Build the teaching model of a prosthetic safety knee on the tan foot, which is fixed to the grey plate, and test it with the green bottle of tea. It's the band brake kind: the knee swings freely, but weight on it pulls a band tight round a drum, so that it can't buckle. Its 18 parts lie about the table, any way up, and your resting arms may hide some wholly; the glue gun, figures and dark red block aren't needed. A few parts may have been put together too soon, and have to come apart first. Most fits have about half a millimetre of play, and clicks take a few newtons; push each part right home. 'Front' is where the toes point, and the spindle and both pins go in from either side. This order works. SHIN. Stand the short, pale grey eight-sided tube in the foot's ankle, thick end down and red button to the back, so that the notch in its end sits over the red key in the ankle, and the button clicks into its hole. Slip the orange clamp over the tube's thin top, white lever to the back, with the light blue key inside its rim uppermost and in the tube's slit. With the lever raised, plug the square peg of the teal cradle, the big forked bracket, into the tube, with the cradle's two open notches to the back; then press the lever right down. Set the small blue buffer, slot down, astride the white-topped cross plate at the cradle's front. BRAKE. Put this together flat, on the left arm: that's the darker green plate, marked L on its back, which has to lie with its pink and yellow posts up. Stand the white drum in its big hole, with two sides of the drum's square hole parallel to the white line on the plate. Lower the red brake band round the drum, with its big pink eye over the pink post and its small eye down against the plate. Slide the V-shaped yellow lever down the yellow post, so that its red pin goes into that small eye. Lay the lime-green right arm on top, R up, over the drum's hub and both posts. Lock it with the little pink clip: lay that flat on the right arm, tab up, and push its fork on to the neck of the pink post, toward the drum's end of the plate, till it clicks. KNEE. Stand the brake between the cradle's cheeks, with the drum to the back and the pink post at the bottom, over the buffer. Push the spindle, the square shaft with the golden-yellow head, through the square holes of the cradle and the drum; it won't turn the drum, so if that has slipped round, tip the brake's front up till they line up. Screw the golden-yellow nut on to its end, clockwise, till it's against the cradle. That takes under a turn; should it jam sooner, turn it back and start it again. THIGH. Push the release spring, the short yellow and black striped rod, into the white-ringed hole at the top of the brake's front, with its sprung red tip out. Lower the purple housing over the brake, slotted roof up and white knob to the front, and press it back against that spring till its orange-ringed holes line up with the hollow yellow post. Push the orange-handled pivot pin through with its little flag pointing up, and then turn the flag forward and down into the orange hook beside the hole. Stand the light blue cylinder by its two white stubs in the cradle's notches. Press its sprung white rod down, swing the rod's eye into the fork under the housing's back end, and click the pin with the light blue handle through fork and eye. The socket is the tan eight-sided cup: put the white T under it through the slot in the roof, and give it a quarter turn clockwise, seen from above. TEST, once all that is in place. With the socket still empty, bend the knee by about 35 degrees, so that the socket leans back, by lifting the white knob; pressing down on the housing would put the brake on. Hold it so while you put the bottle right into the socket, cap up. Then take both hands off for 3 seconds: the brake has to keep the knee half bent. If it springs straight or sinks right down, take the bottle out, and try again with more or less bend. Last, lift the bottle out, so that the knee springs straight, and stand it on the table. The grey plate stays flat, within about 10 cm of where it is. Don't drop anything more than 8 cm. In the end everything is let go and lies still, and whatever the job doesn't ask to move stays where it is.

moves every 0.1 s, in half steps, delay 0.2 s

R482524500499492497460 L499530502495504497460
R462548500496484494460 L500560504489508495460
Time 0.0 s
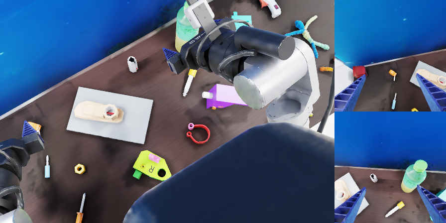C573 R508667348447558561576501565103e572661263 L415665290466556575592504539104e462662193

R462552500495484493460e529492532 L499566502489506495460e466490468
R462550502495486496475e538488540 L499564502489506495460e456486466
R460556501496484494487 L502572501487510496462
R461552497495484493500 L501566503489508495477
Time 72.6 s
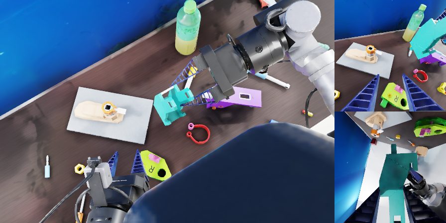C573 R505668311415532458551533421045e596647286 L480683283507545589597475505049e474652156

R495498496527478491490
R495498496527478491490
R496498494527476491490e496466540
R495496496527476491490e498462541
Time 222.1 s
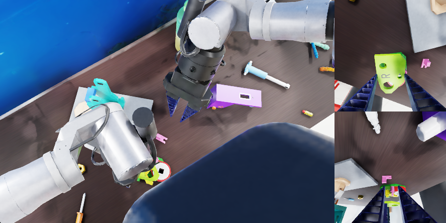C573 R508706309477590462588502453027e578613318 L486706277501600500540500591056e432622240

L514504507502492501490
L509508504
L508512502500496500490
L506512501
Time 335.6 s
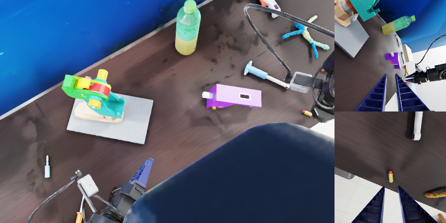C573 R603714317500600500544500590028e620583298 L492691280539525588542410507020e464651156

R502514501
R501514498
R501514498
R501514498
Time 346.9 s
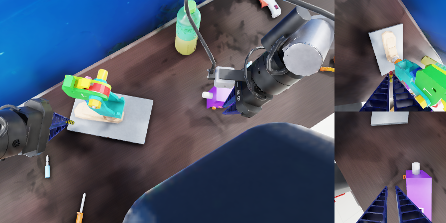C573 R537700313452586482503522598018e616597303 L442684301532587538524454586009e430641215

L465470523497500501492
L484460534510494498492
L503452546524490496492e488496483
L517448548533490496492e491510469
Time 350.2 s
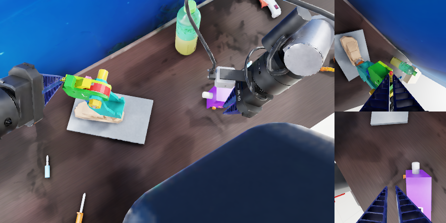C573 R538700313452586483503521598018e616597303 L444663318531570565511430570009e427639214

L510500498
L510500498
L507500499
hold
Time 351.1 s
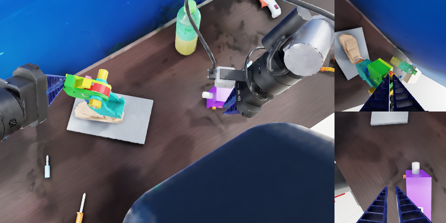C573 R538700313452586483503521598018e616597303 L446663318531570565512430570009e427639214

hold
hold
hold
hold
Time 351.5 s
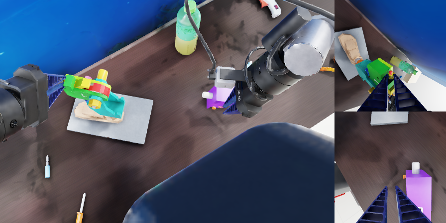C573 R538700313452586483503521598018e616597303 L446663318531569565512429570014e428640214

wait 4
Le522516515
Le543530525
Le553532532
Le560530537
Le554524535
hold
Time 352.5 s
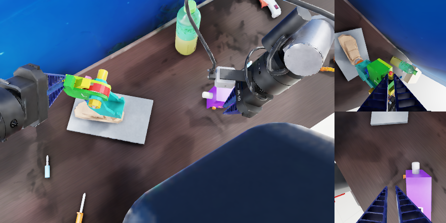C573 R538700313452586483503521598018e616597303 L446663319530569565512429569013e434644217

L500504496
L502504496
L501504498
hold
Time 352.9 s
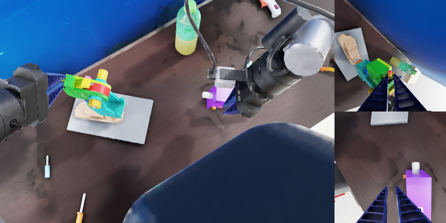C573 R538700313452586483503521598018e616597303 L446663319531569566512429569013e438646220

hold
hold
hold
hold
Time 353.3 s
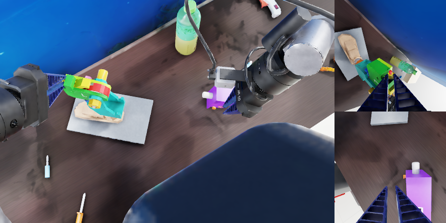C573 R538700313452586483503521598018e616597303 L446663318531569565512429569013e440647221

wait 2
L495486482
L489472464499498497500
L491480445501492494500e475506446
L501498434500486491500e484518422
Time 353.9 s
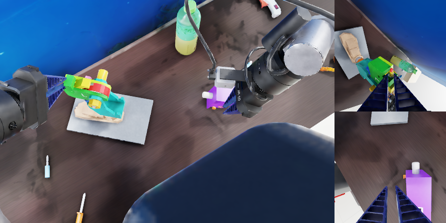C573 R538700313452586483503521598018e616597303 L446662316531569565511429570013e440648219

L504510451498490495500
L511510454499490493500
L512516443501484489500
L514520438499482488500e520524416
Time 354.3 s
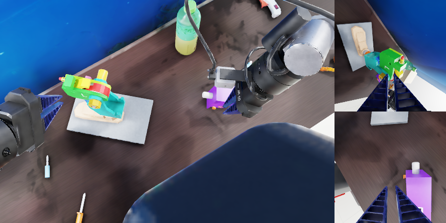C573 R538700313452586483503521598018e616597303 L446661305530568567502430571013e438650208

L510512460499488493500e504508440
L509510467500492496500
L511510468501492494500
L508510469500492496500
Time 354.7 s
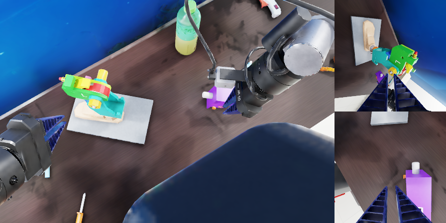C573 R538700313452586483503521598018e616597303 L448664295527567569490430571013e442654196

L508506475500494496500
L505506480502494496500
L503504484502494496500e505500471
L504504487e500498476
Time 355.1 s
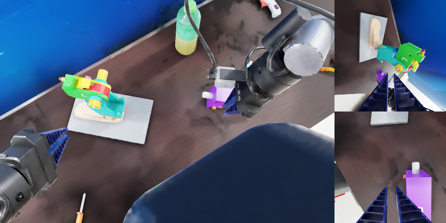C573 R538700313452586483503521598018e616597303 L449666290526566571484431571013e445656189

L504504487499498497500
L506504487
L503502488501496498500
L504500491
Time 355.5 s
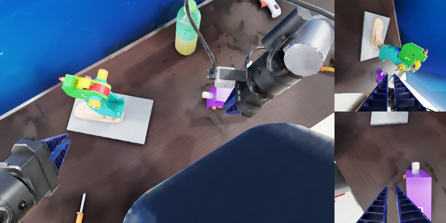C573 R538700313452586483503521598018e616597303 L450667287525566571480431570013e447656185

L502500496
hold
hold
hold
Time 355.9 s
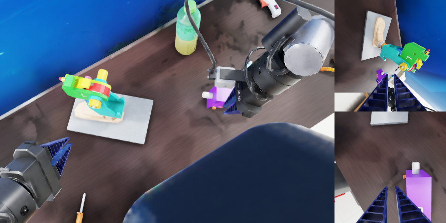C573 R538700313452586483503521598018e616597303 L450668285524565572479431570013e450657183

L502508492496492494500e516506494
L503530466487472481500e557518478
L503554433477450469500e603524461
L499564409473436463500e631518454
L498558406474438466500e625506460
L498538430482456478500e585498474
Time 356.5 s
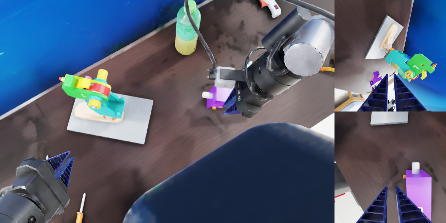C573 R538700313452586483503521598018e616597303 L450675276516570570450445567013e462660179

L499514469493482492500e534498490
L501502494
hold
hold
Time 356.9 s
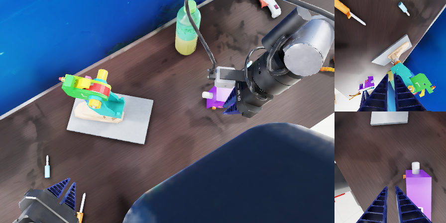C573 R538700313452586483503521598018e616597303 L449682265509575565428459557013e477660174

hold
L505516476495490496540
L508534451491482491540
L510540443491478491540e540468430
L508540442490478493540e534460423
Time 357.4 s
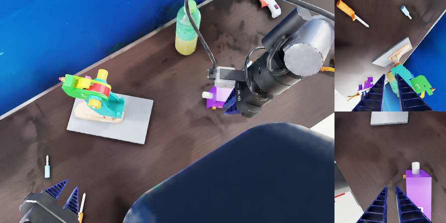C573 R538700313452586483503521598018e616597303 L450684262507576564425462554035e481659171

L512544437488480492537
L512540442490480493522
L510538443491478491507e537454447
L509536444491480491500e521452441
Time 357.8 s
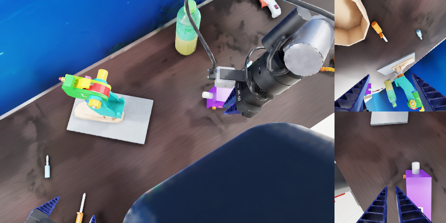C573 R538700313452586483503521598018e616597303 L451693250502581559415470544091e490652159

L510534447492486494500
L508524464495490496500
L505518471497492496500e494468462
L503514475497494496500e478466454
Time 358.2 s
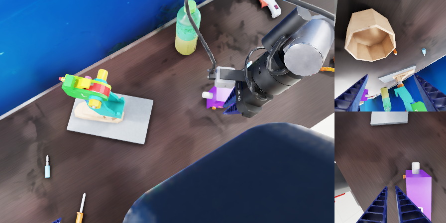C573 R538700313452586483503521598018e616597303 L452699240498584555409476534094e496644151

L504516473
L502512481498498499500
L500510482e477474469
L501508485498498499500e466472464
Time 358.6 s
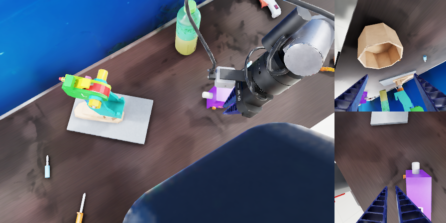C573 R538700313452586483503521598018e616597303 L453702235497584553407478530094e494639144

L503508484
L502506487499498497500
L502508487
L499506488e482482482
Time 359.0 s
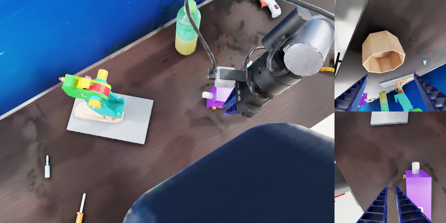C573 R538700313452586483503521598018e616597303 L452703233496585553407478529094e491635140

L499504493e481486484
L504502497
hold
hold
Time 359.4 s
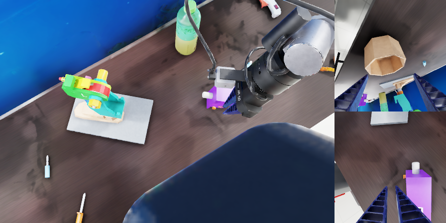C573 R538700313452586483503521598018e616597303 L452704231497585552407479528094e489632138

L504504500506500487500
L505508498509498476500
L495512491510498474500
L496512494513498473500
L494520490508498479500
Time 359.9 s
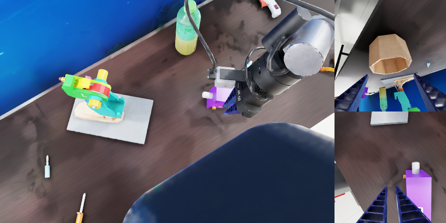C573 R538700313452586483503521598018e616597303 L454705231507582557404489527094e485631136

L494524490503500488500
L495518496503500495500
L495514496
L497512496
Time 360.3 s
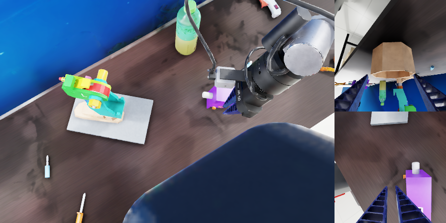C573 R538700313452586483503521598018e616597303 L454708229517577561404500527094e479631135

L499512497
L500512500
L500512500
L500512500
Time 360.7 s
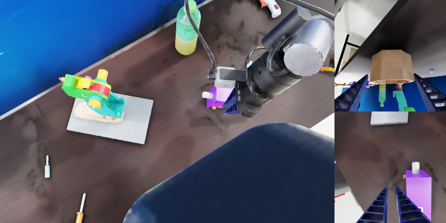C573 R538700313452586483503521598018e616597303 L453711228517577561404500527094e478632136

L500506500500500500460
L499500502500500500460
L499500502500500500460
L499500502500500500460
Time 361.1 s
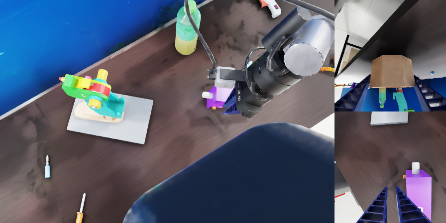C573 R538700313452586483503521598018e616597303 L453713228517577561404500527082e478632136

L501500503500500500460
L501498503500500500460
hold
hold
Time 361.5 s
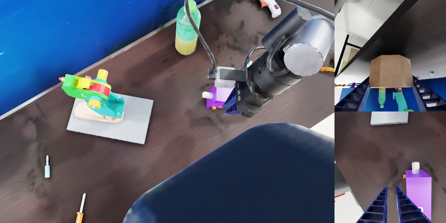C573 R538700313452586483503521598018e616597303 L453713228517577561404500526075e478632136

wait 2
L503478504501500498490
L505458507
L516458527502498492490
L528470549503496484490
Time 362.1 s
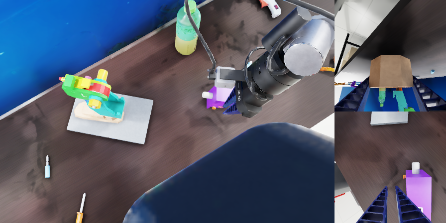C573 R538700313452586483503521598018e616597303 L454710229518577562403501526075e478632136

L519484538505498489490
L523492540505496489490
L533496551503494484490
L540496566505496480490
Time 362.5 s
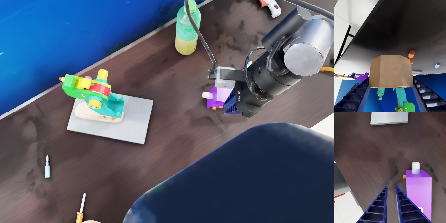C573 R538700313452586483503521598018e616597303 L458705236522574564403508524075e477635138

L523496540503498488490
L522498537503496488490
L529498550503494484490
L540496566505494480490
